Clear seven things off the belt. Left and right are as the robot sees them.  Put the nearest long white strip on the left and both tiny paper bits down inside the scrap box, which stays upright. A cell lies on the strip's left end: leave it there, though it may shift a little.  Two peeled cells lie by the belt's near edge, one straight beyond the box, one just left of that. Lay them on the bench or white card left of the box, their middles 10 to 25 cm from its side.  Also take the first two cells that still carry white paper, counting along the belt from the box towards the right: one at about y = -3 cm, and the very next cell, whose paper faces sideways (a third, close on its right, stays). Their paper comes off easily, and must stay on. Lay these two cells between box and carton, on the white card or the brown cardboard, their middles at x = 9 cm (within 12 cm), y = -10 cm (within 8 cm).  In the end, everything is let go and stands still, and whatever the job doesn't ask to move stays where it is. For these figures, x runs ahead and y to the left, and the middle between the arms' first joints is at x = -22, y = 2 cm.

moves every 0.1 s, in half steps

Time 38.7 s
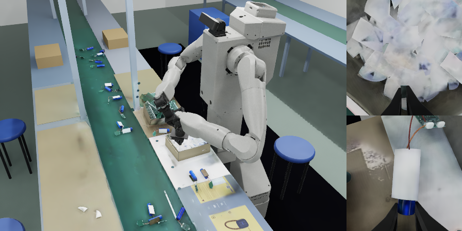C535 R504823680547588500503499400020e509763783 L507813625504598520596501474006e585755541

R507540509 L506518502
R479516505501500504490 L506510502
R487506502501500504529e484486503 L501504503500500500517
R497502501499500502529e486488504 L499502502500500500517
R495498502499500502521 L499502502500500500514
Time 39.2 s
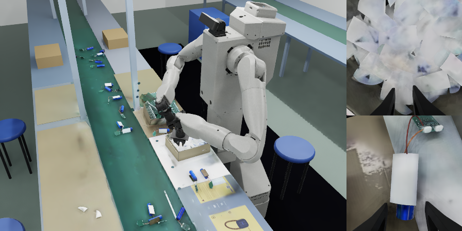C535 R503827681546589501505499400046e506761783 L507815625505598520596501473021e585756541

R489496502
hold
hold
hold
R489482500 L500490500
R483466500 L500478500
